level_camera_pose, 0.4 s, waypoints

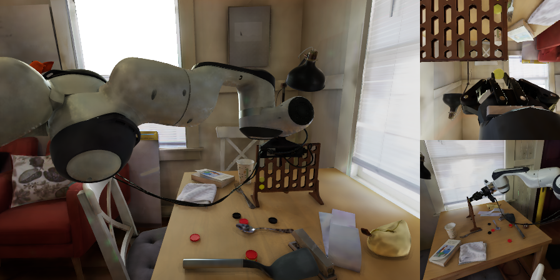R 204 166 824, -2 35 94, -100 -1 -2, 31. Camera 458, -1 22 98, 100 3 0
R551542456498535594400499498031

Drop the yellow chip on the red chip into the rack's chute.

R551545456497534594400499497020
